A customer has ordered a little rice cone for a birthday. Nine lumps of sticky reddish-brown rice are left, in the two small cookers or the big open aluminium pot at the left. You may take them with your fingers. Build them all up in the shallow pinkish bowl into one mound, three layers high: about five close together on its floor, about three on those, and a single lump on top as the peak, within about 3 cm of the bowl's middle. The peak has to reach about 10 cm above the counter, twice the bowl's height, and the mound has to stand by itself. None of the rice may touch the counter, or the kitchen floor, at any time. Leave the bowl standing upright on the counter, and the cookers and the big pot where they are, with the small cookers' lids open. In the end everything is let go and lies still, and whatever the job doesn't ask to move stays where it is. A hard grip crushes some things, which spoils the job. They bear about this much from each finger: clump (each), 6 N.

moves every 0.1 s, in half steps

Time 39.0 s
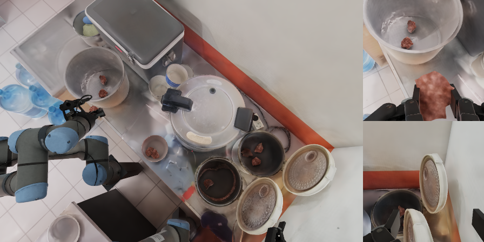C578 R591663195562553558569498428087 L402704305490584554594491531037

L509476473501490499500
L500496494
hold
hold
hold
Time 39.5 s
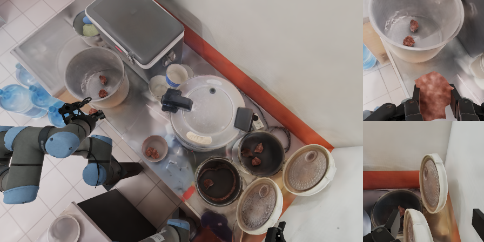C578 R591663195562553558569498428087 L403702303489584554594490534037

hold
L511504497499496499500
L544516489497490497500
L587538478494480494500
L628566464490470493500
L654596453487458493500
L670626443487450493500
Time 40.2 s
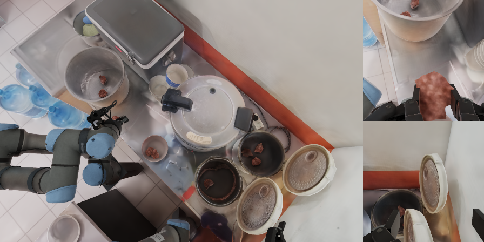C578 R591663195562553558569498428087 L428715296483588545583489554037

L668652439489446495500
L657676434489442495500
L637692434490440499500
L610700433492440500500
L583696438494444503500
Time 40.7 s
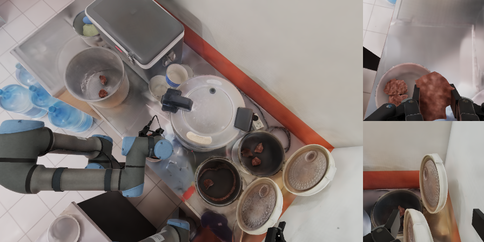C578 R591663195562553558569498428087 L460757281468591526549493587037

L557680443496450504500
L536654454497456506500
L517618464499466504500
L507574479500480503500
L501532490501492501500
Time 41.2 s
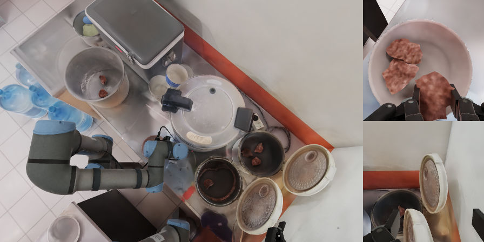C578 R591663195562553558569498428087 L467785272460591514523495597037

L500508497
hold
hold
hold
L499530499
L495580490500504500500
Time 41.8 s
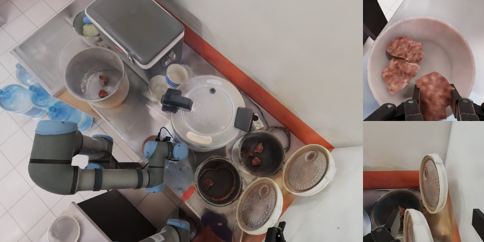C578 R591663195562553558569498428087 L467789271460591515523495597037

L491598489
L491562492
L499518499
hold
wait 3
L500500500500502500509
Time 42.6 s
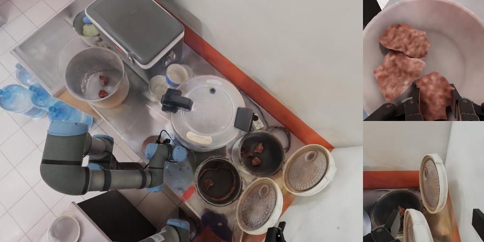C578 R591663195562553558569498428087 L466799270460590515525495597037

L500500500500502500509
L500500500500500500509
hold
L503484497
L507470496
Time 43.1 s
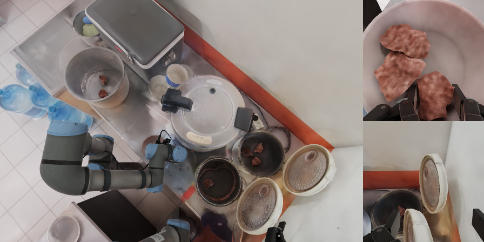C578 R591663195562553558569498428087 L466798270460590515525495597046

L517440485499506499500
L523422478497510497500
L530408465494518494519
L534410458494522494519
L537412450491526495519
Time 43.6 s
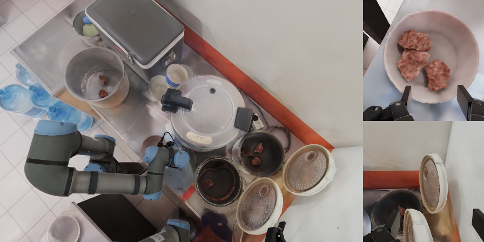C578 R591663195562553558569498428087 L472780263464592517536497593062

L540416447491524495507
L541420442491524495500
L544422442493524493500
L547424442493526493500
L549424445493526493500
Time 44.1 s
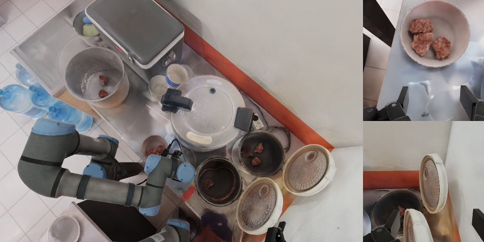C578 R591663195562553558569498428087 L482762251472594517554501584065

L558424459493526493500
L564422473493524493500
L544452489496516496500
L515480495499506499500
hold
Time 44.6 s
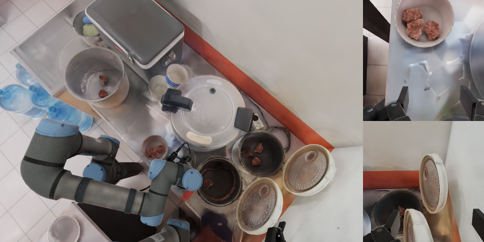C578 R591663195562553558569498428087 L492750246478596517564501577065

hold
L507498498499502501500
L534492493496506499500
L570484487491512495500
L610478480487518490500
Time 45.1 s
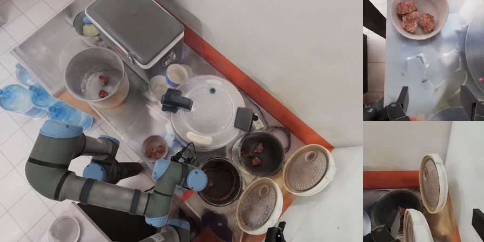C578 R591663195562553558569498428087 L500748244480597515568503573065

L641474479484524491500
L668476480481530488500
L688478482481534485500
L701484489481538482500
L708488496484540479500
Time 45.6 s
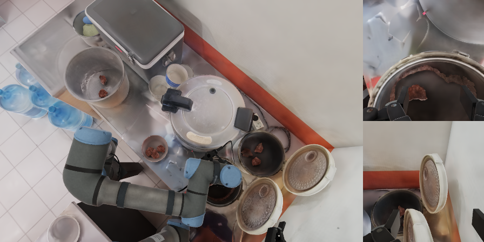C578 R591663195562553558569498428087 L541743240494600504585503553065

L707496506485540478500
L703504513487540476500
L692512522489540476500
L673516527492538476500
L652520529495536476500
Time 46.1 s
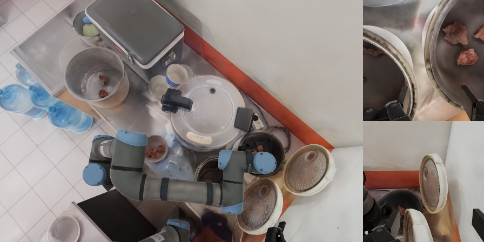C578 R591663195562553558569498428087 L585744244513599494597489524065

L628522531498530479500
L603522528500526483500
L574518524501518487500
L546512516500512492500
L520506508498504496500
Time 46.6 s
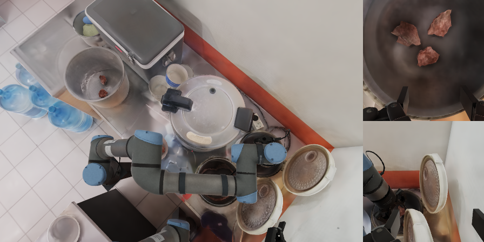C578 R591663195562553558569498428087 L604748249523597490597478508065

L506502503
hold
hold
hold
L513556504500500506500
L533660509499502516500
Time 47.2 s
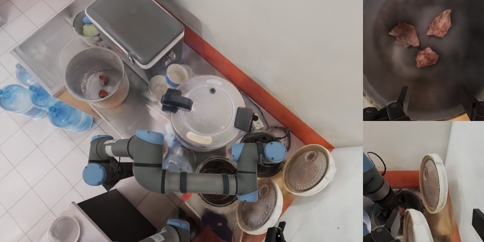C578 R591663195562553558569498428087 L605754249521597490598480507065

L539702512499502518500
L521634509499502513500
L506540503
hold
hold
